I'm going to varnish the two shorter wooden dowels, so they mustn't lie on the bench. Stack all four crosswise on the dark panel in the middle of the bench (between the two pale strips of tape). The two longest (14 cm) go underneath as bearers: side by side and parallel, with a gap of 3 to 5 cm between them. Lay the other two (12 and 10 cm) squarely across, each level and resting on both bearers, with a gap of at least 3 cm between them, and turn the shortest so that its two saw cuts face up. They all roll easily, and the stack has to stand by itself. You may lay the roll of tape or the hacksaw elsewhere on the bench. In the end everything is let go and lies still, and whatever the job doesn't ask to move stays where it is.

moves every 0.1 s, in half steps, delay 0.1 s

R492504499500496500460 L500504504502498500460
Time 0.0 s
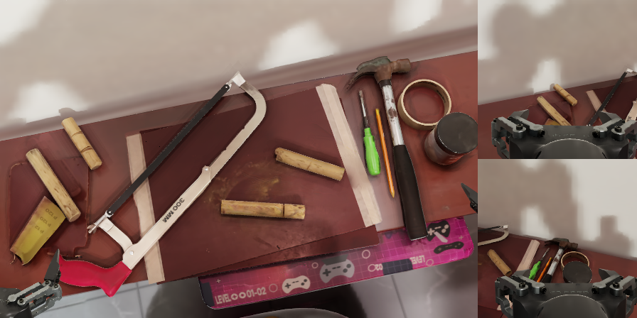C573 R588704311466559573589496545104e614657166 L425705285505557582600502493104e466672145

R484508498498494498460 L499508508502494500460
R464518496496486498460 L498516514502492500460e491488491
R448524496496480498468e553482527 L500518520504490500467e483484488
R442528495497476496479e562482536 L502528520504488500479
R441532491495474495490 L501530524504486499489
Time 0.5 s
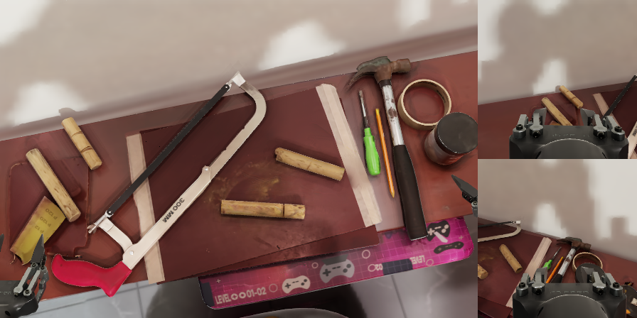C573 R580707311459561568584495554049e621656170 L424708288498555584600503500049e466672145

R440530493495476495500 L499530528504484497500e497510508
R440528495497476496500 L498528530502482496500e485506506
R438530492497476496500 L503534529498484498500
R440530493497476496500e554498565 L502532531500484496500
R440528495495474495500e557496574 L500532530500484496500e491524523
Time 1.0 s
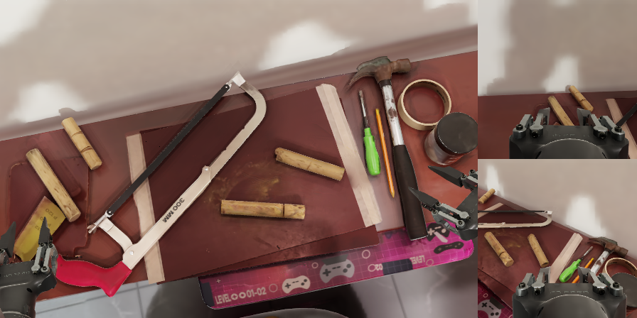C573 R565715309448565555570494572043e633656182 L423716295486553583599502516043e468676148

R440530495495474495500 L498534530499484496500e477522521
R440530495497476496500 L500534530495484495500
R440530493497476496500 L500532530495484493500
R442528493495476495500e533508589 L500530532495484493500e489534541
R442530495495476495500e529508594 L496532530493482495500e479532542
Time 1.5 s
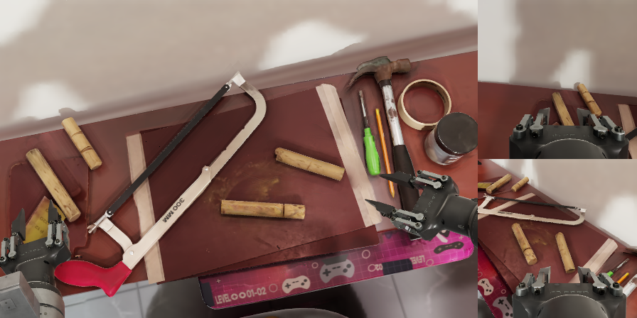C573 R549722307440569540552495586043e642658200 L422724302475557578595498531043e467684157

R444530497497476496500 L500532532491484495500
R444530495497476496500 L502532532489484493500
R444530497497476496500 L498530532487486494500e383512546
R442528497497474496500 L496530532486486498500
R446528499497476494500e486530581 L498528530488486497500
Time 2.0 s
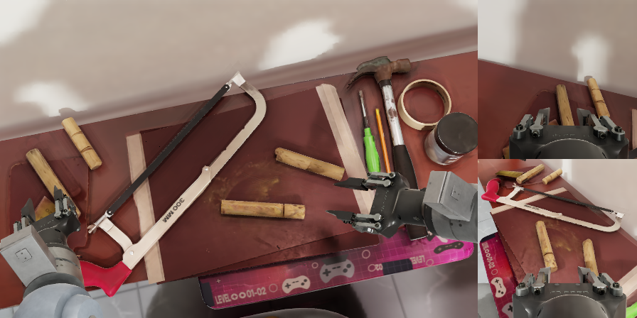C573 R534730304436573523531497595043e645664221 L421733309467566567588497547043e452690168

R452524500497480496500e483528570 L501524524489490495500e440512559
R464518500498486498500 L496516518490494497500e450506544
R472514501498490498500 L496510516494494499500
R474514499498490498500 L501510510494494499500
R476510501498490498500 L503510508494496497500e469498524
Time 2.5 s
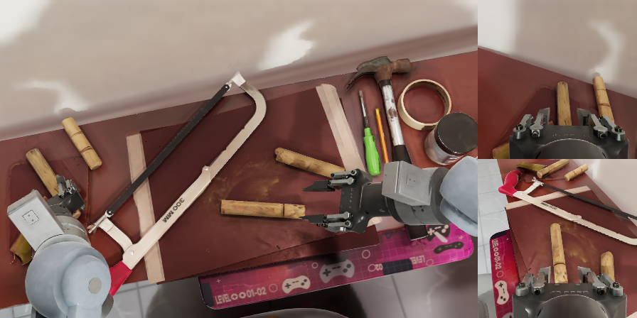C573 R524735303435575512516499599043e641670235 L420737314464573558584499554043e442693180

R482510500498492498500 L499506508e457492521
R486508500 L493502507498498502500
R490508499498496500500e497498522 L500504504
R490506499e499496524 L501504506498498500500e464490518
R493506505500496498500 L501506504496496498500e451486520
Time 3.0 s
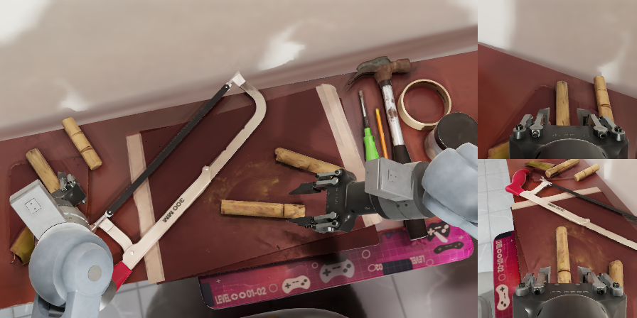C573 R519737303435576507511500599043e638672240 L421739315463575555583499556043e437693185

R490506499500494498500 L495502507
R490504501 L499504506498498500500
R492502499 L498504502e478492513
Le477490509
L496498501
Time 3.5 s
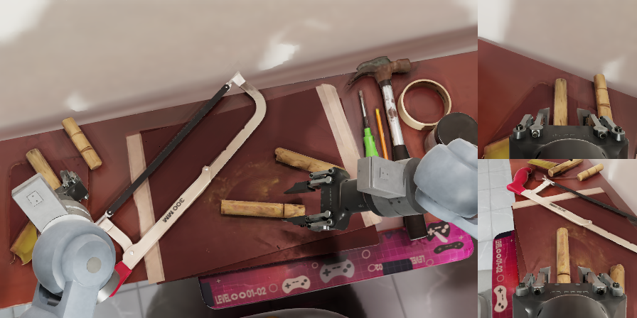C573 R518737303436576505508500600043e637673243 L421740316463576553581500558043e430691188

hold
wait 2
R496504501
R492506501
R490506501
R490506501498498500500
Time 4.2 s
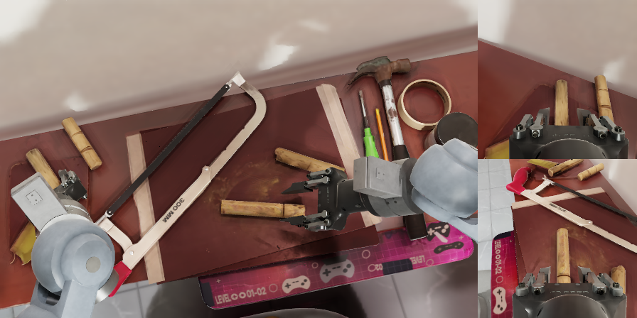C573 R516738303436577505508500600043e636674244 L420740316462576553581500558043e429691189

R492506501
R492506503
R490506501
R490506501
R492506501e498498514
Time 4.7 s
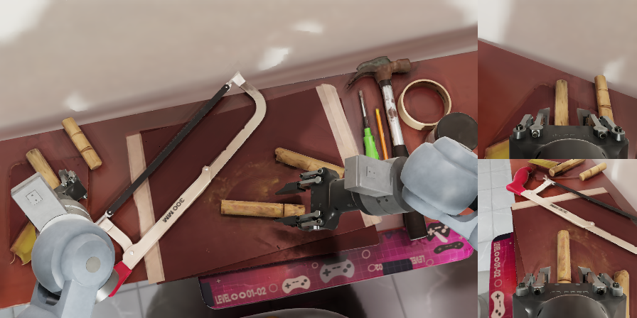C573 R514740303436577504507501600043e634676245 L420740316462576553581500558043e429691189

R492508503e498498514
R494508501
R494510501
R492510501
R492508503
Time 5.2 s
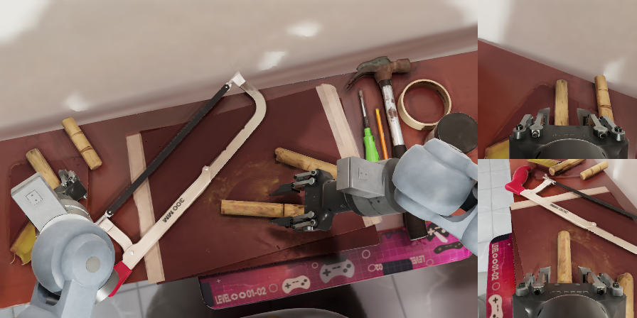C573 R512742303436577504507501600043e633676247 L420740316462576553581500558043e429691189

R492508503
R494508503
R492508501
R492508501
R492510501e499498512
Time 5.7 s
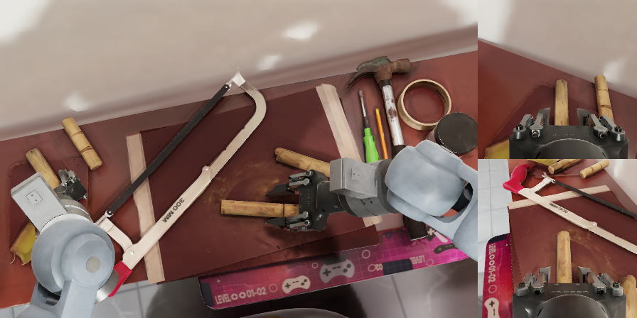C573 R510744303436577504507501600043e631678247 L420740316462576553581500558043e429691189

R492510503e498498514
R494508501
R494508501
R492508501
R492510503
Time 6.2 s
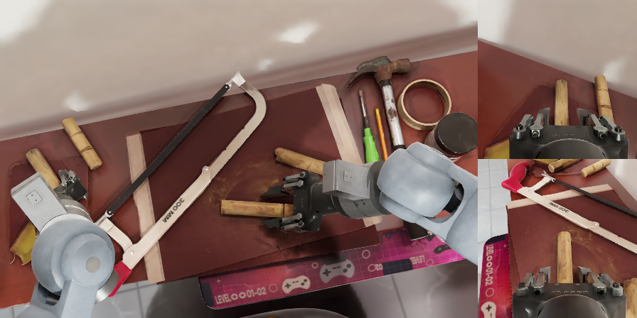C573 R508746303436577504507501600043e630678249 L420740316462576553581500558043e429691189

R494506503
R496506501
R494506501
R494506501
R496508501
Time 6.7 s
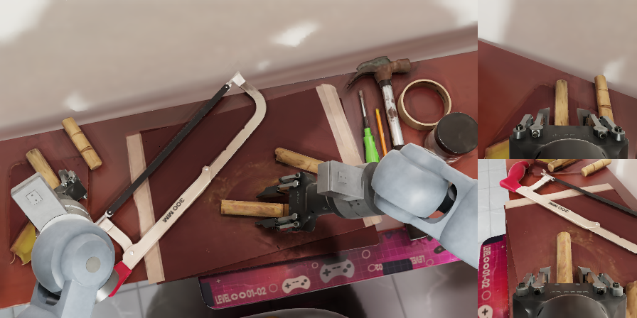C573 R506748304436577504507501600043e629680250 L420740316462576553581500558043e429691189

R496512501e499498512
R500500500
R500500500500500500500
hold
hold
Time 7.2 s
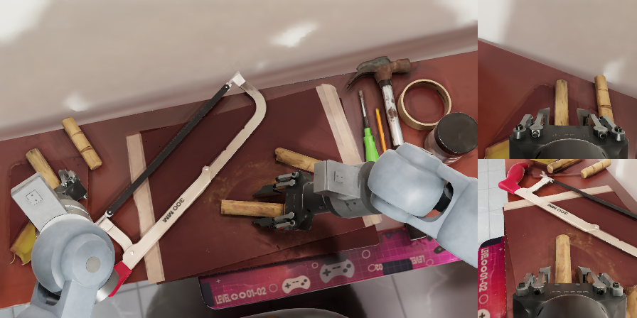C573 R505748304435576504507500600043e629679251 L420740316462576553581500558043e429691189

hold
hold
R500500500500500500469
R500500500500500500469
R500500498500500500478 L498504504e458480513
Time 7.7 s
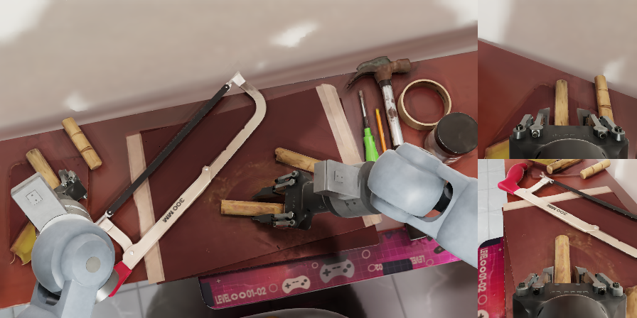C573 R505748305435576504507500600028e629679251 L420740316462576553581500558043e428690189

R500500498500500500489 L495508507e445472517
R500490498500500500489 L489508509
R500480498500498500489 L495510507
R500468498500488500490 L493510509e466480516
R502460502502482500490 L491510511e457476521
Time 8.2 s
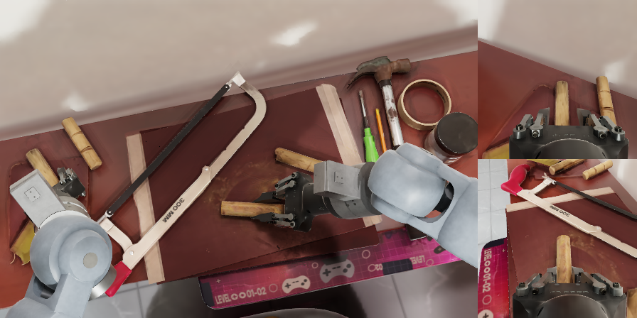C573 R505746303435576502505501600023e629679252 L419742318463576553581499558043e422687192

R502468500502474500490 L486512512
R501480490502468500490e504472553 L493518511
R505490493502466500490e500474552 L490518513
R507496489502466500490 L490516513500502500500e477486519
R507504491502466498490 L493516511e475484519
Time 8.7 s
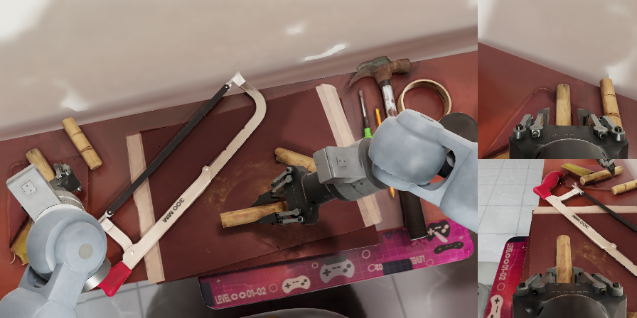C573 R505740300436576485478501598023e629673263 L416745321463576553582500558043e416684195

R503508490502468498490 L491512509
R500504500502482500490 L499510506
R502506500500486500490 L497506506
R502508498500480500490 L499506506e488494513
R500510500502480500490 L499508506e488492513
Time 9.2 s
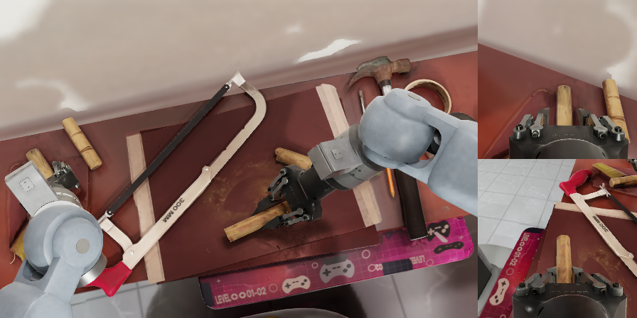C573 R506742297442576471457501590023e626672270 L415748322463576553582500557043e413682198

R501506504502490500490 L498504504
R500504502500492500490 L500506504
R500504502500490500490 L497506506
R499502506502492500490 L497506506
R501500506 L500504504
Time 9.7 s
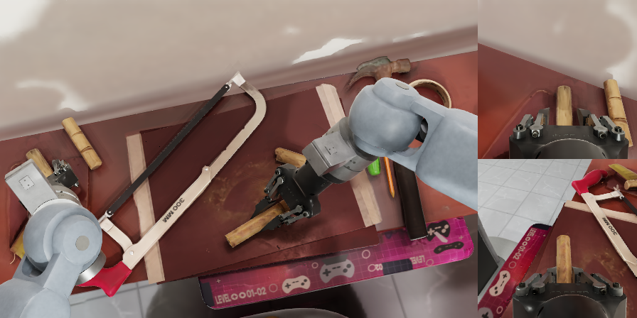C573 R506744296445576465447501585023e623673274 L414749324463576553582500557043e412681199

R500498504 L504502502e495496507
L504502500e495496507
hold
hold
hold
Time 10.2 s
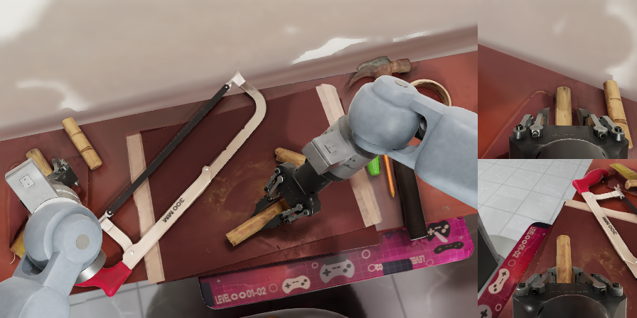C573 R506744297445576465447500585023e623672274 L414750324463576553582500557043e411681200

hold
R500504500
R500508500
R500510500
R500510500
R500512498
R500512498
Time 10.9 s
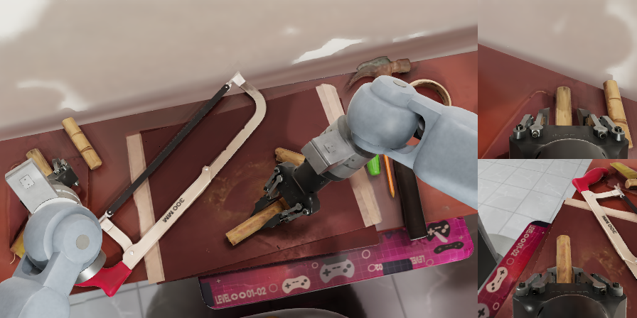C573 R506745297445576465446500584023e622673274 L414750324463576553582500557043e411681200

R500512498
R500510498
R500510496
R500510496
R500510496
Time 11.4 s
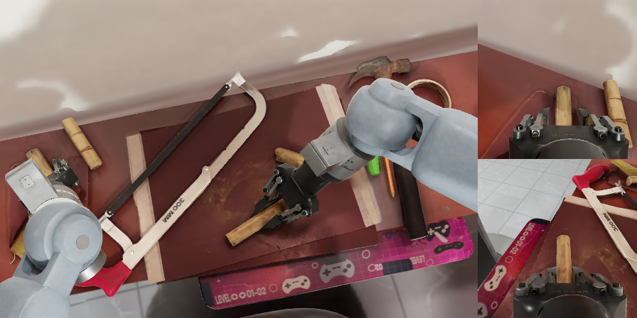C573 R506747297445576465446500584023e622673274 L414750324463576553582500557043e411681200

R502510496
R502508496
R502508496
R502510496
R500500500
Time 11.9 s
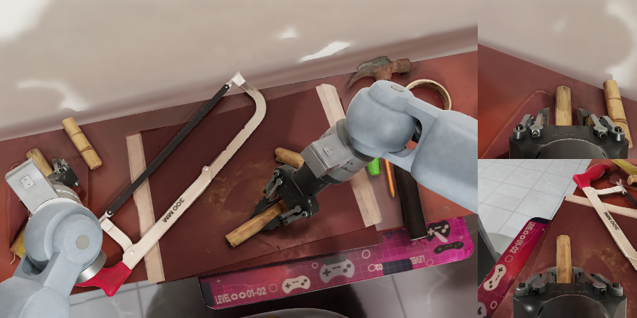C573 R506748297445576465446499584023e622674274 L414750324463576553582500557043e411681200

hold
R500500500
hold
hold
R500500500500500500522 L500500500498500500471
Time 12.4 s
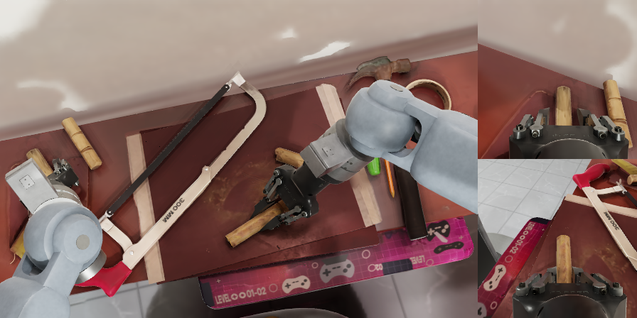C573 R506748297445576465446500584023e621674274 L414750324463576553582500557043e411681200

R500500500500500500522 L500500500498500500471
R500500500500500500517 L498500500500500502479
R500500500500500500505 L496500500500500502490
L496500500500498500490
L496500500500498500490
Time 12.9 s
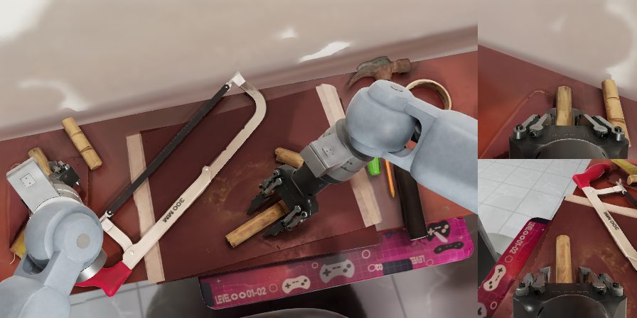C573 R506748297445576465446500584043e622674274 L415750324463576553582500557023e411681200

hold
R504486500
R506472503
R511448509502504502500 L500490500
R516432514502510502500 L500478500500502500490
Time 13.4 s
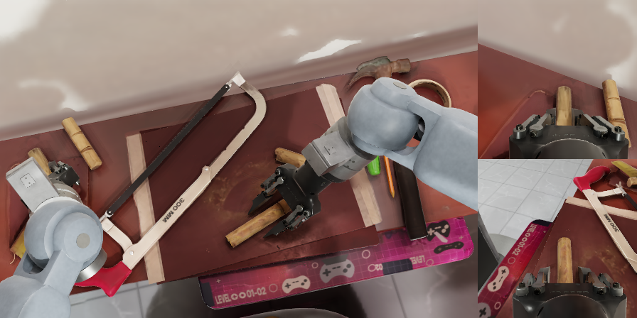C573 R507744297445576465447500585044e623672274 L414750324462576553582500558023e411680200

R513452510502508500500 L506480503
R511472507502508500500 L515460506506512499490
R515480510500514500500 L530444504508522497490e458452479
R522482515500516500500 L546440504513530496490e451440472
R521482511500516500500 L560448503515534494490
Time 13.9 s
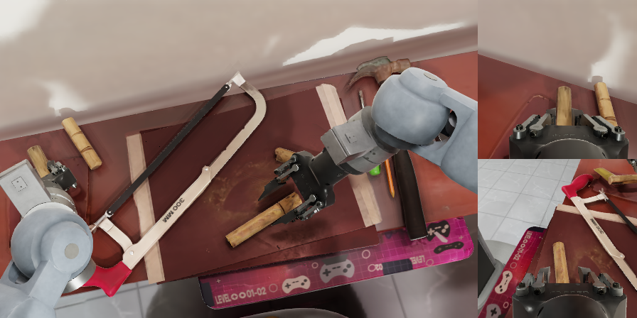C573 R511735300442576472456500590044e629668271 L417742323469575558587498549023e406675197

R523486511500518500500 L571464499513536496490
R523490511500516500500 L571468499512536498490
R527494513500516500500 L577476497510534497490
R526494515500518500500 L575480495510534499490
R529498514500518500500 L577482495510534499490
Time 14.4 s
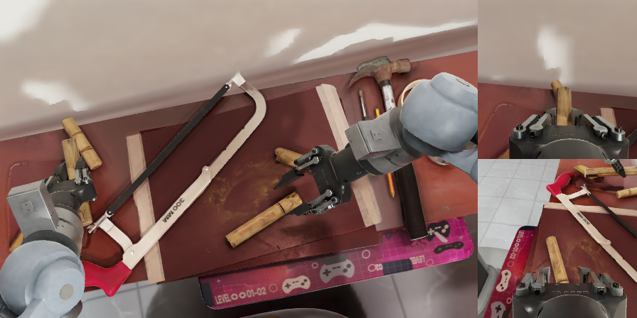C573 R517732304438576481470500595044e636665265 L434735323491569572598492519023e398663192

R527498511500518500500 L575486495508534501490
R527500513500518500500 L577486495506532501490e496494500
R527498513500518500500 L577486497506532501490e500500502
R529500514500518500500 L579488498506532501490
R529502514500518500500 L577490495506532503490
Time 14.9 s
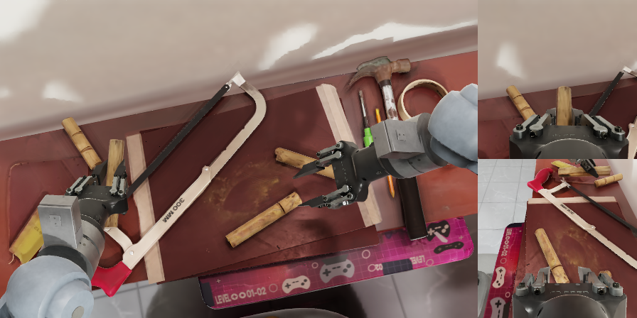C573 R523732308436576492486499599044e642661259 L452733322512564575599493490023e396659192

R527504513498518500500 L577490495505532505490
R527504513500518500500 L575492495503532504490
R528504516500518500500 L577492497502532502490
R529504512498518500500 L577494497501532504490
R529504514500518500500 L575496497501530506490
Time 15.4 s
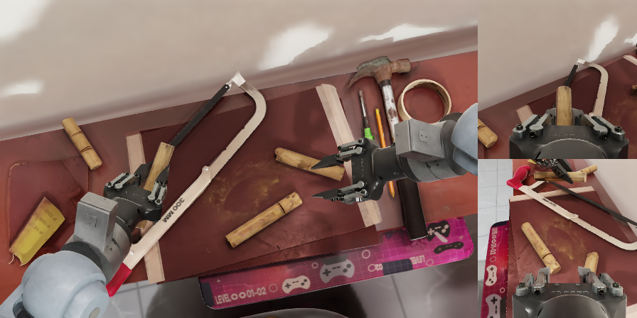C573 R530733312435576502503500600044e646657253 L470732320530564571592498462023e395661197

R527506513500516498500 L575498497500530504490
R527508513500516498500 L575500497498530504490
R525508513500518500500 L573502499497530506490
R525512509500518500500 L575504497497530506490
R523512509500516500500 L573506497497530506490e506512565
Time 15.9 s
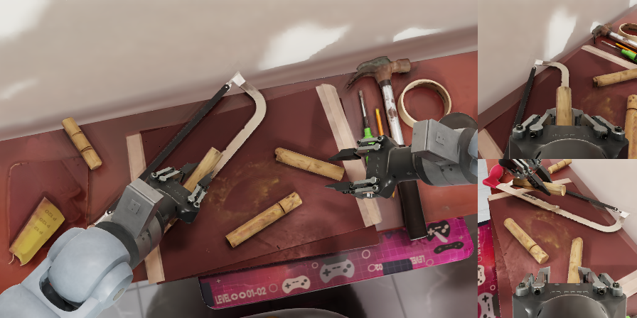C573 R536734316437576513519500598044e649654248 L488734319544568559579502439023e398666206

R521510509500514500500 L567510496495528505490e505508571
R517508508500512500500 L555512499495524507490
R511506505500508500500e506486501 L542510501496518503490
R508506503500506500500e505486505 L534510500496516501490
R506504503 L524514499496514503490e498490548
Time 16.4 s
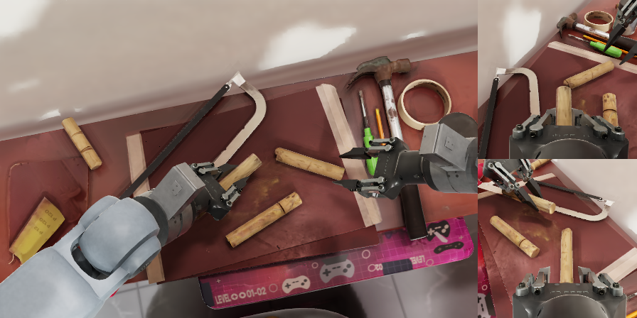C573 R540737318438576519529500596044e650652245 L502738318552572546564502423023e400669220

R504502500500502500500 L522512499496512503490e496484548
R504502502 L516508502498510502490
R504502500 L516506500498508500490
R504502500500502500500 L514504500498506500490
R504504500 L514502500498506500490e494482532
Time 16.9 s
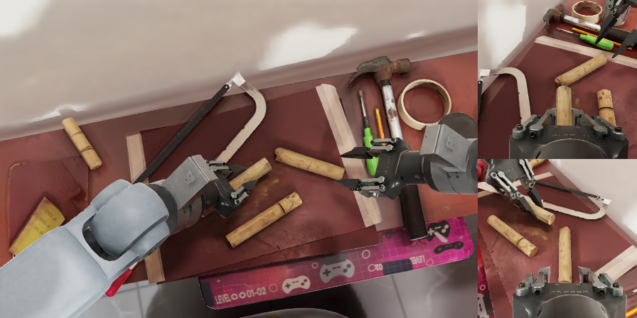C573 R541737319439576520531500595044e651651246 L506742318553575539558501418023e400668228

R506504503500504500500 L512504499500506502490e492476535
R505502505e503488506 L506504501500506502490
R506502503500504500500e505486509 L508504499498506500490
R504502502 L508500499
L508496499e496486516
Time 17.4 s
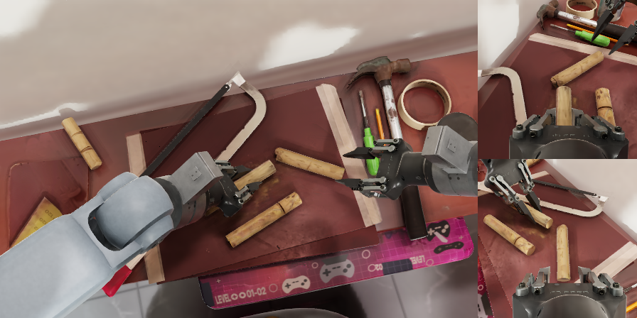C573 R542738319439576522533500594044e651650246 L507744317554576535555500416023e400665233

L506494499e494486513
L500494500
L502494500
L502494498
L502496498
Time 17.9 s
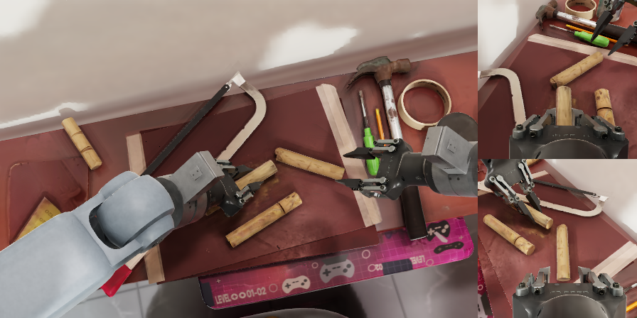C573 R542738319439576522534500594044e651650246 L508744317554576535554500416023e399664235

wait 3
L504502499
L506506499
L508510501
L508512501500502500490e499488522
L508512501e499482526
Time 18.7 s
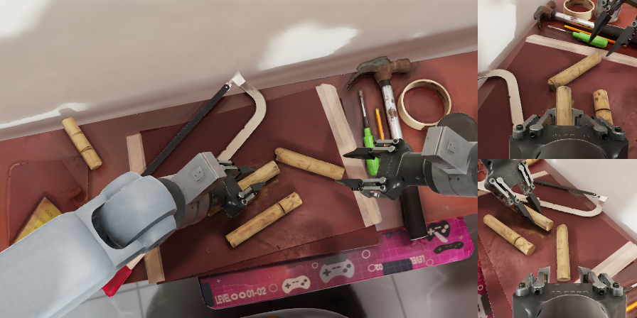C573 R542738319439576522534500594044e651650246 L509745317555576535553500416023e400664236

L504508502
L504508502
L504508500
L500508500e498486516
L500508498e498484520
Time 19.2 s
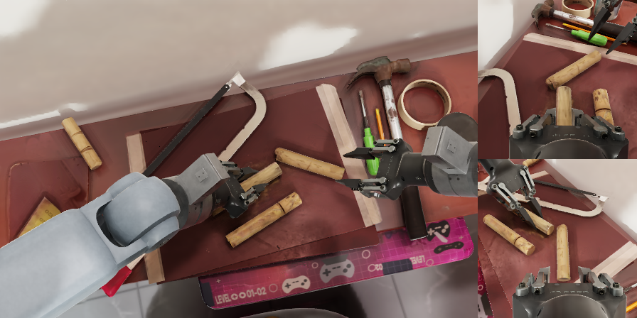C573 R542738319439576522534500594044e651650246 L510747317555576534553500415023e399662239

L498506502
L498508502
L498508500
L500508500e498488514
L500500500
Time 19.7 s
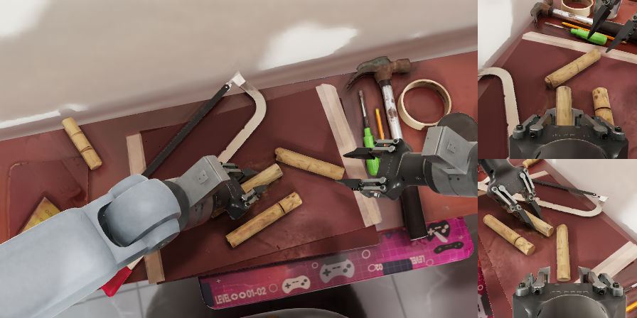C573 R542738319439576522534500594044e651650246 L510748317556576535553500415023e399660241

L500500500
hold
hold
hold
L500502500500500498522
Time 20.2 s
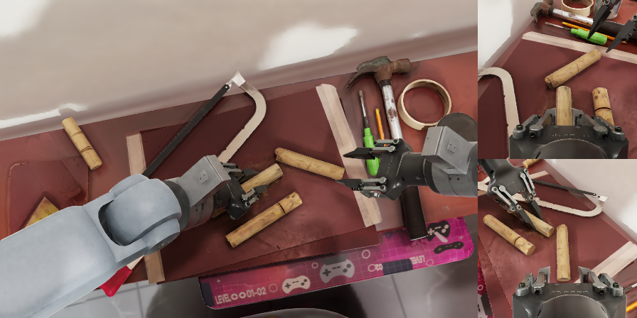C573 R542738319439576522534500594044e651650246 L510748317555576535553500415023e399659243

L500502500500500498522
L500502500500500500517
L500502500500500500505
hold
hold
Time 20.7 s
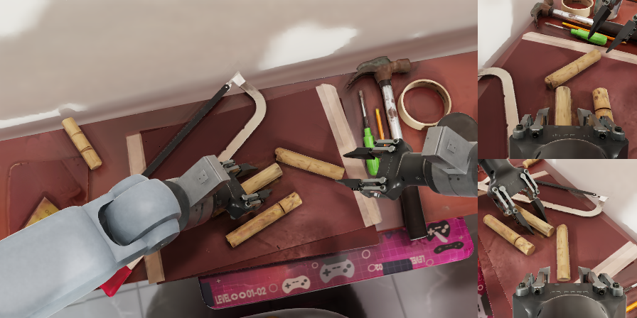C573 R542738319439576522534500594044e651650246 L511748317556575535553500415044e398658243

hold
L498486498
L495472495
L486448498502504502500
L480432500501508506500
L487450504501506504500e483458510
L479462509505514507500e485450520
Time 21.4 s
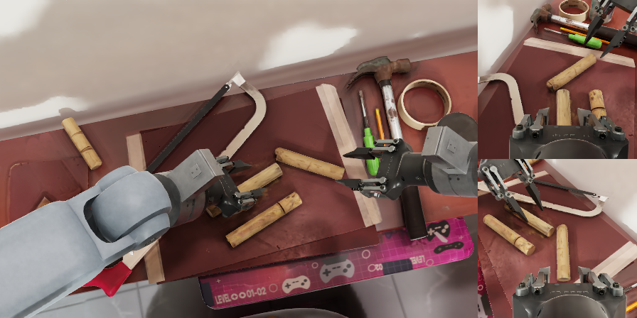C573 R542738319439576522534500594044e651650246 L508739316555577533550501414044e395653242

L459468507504524515500
Re503490510 L443468521506528519500
Re502488512 L439478521505528521500
L433488524505528521500
L435488524505530521500e495442524
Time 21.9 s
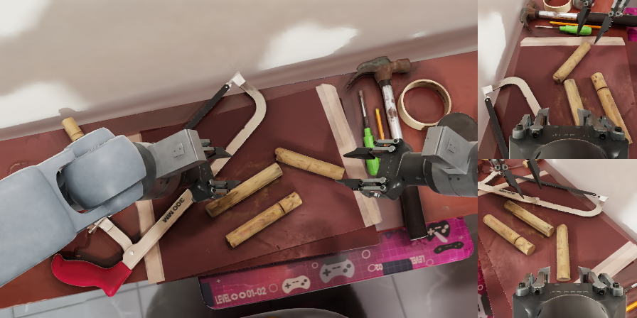C573 R542738319439576522534500594044e652649247 L497733318550584523528510404044e392640247

R496502501 L433490524505528521500e497444522
R490504503 L435490524505528521500
R487506504 L437494522505530521500
R489506505 L439494523505530521500
R489508505498500498500 L437494522505528521500
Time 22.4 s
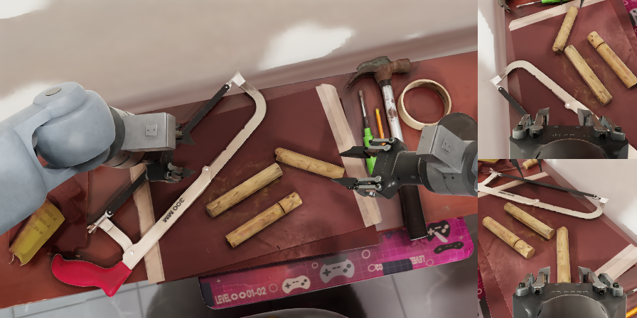C573 R540739320439576522534500594044e651650248 L480731323538591514497516401044e392628252

R487508506 L437494522506530519500
R483508508e491508521 L437496520506530519500
R483510506e491506521 L437498522505528521500
R481510508500498500500 L439498521503530521500
R481510508 L439498521503530521500e503494508
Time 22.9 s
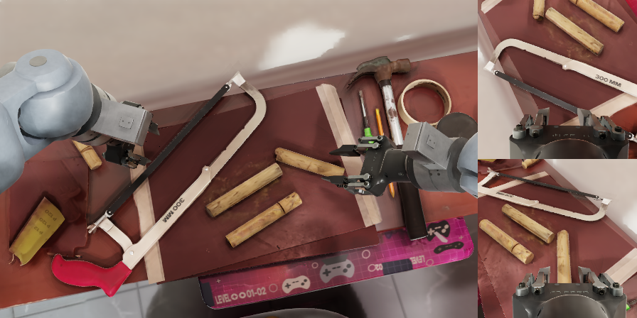C573 R536740321440577521533500594044e648654251 L464731327524597509467517407044e393622255

R485512508 L437498520505528521500e502498502
R487514506 L441500519506528519500
R487516504 L439502519504530519500
R487516504 L439502519503530521500
R487514504e491502521 L441502519503528521500
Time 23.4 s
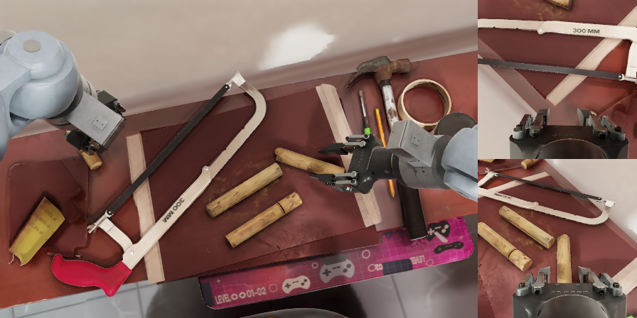C573 R531743323439577521533500595044e645658253 L447732332508599509439512421044e394620257

R491512505e495496524 L450504516504524517500
R495508505 L462504511503518510500e498504498
R497508506 L473504509501514508500e498508498
R496508503 L475506507501512508500
R498508502 L479506507503512508500
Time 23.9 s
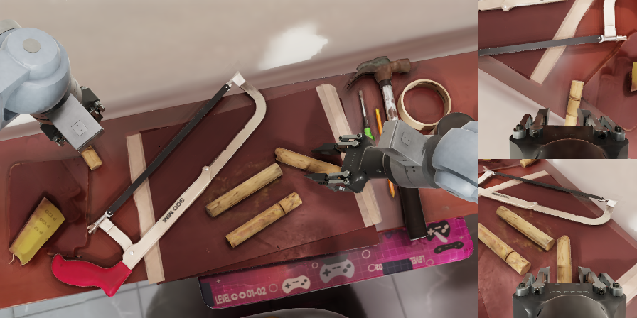C573 R529745323439577521533500594044e644659256 L436733335497599511425505435044e394619258

R500506502 L483506504501510506500
R498504502 L490504503501508504500
R498504502e500488518 L491502505502506502500
R498504504e500488520 L494502503500506502500
R501506504 L489502505501506504500
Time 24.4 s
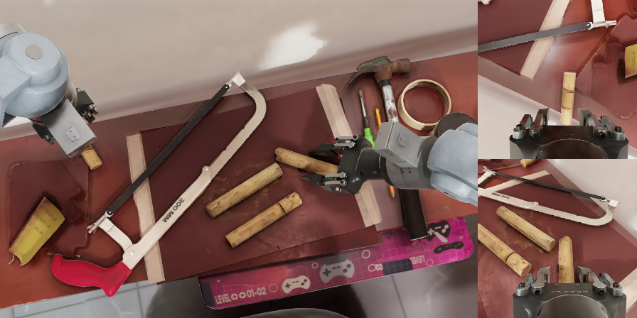C573 R528746323439577521533500595044e643659257 L432734336493599512420502441044e394619258

R500508504 L491502505501506504500
R498508502 L496502503
R500504504
hold
hold
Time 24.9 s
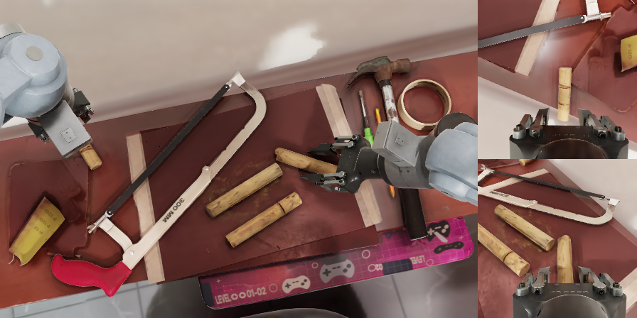C573 R528747324439577521533500594044e643659258 L430735337491599513418500443044e395619258

hold
hold
hold
hold
hold
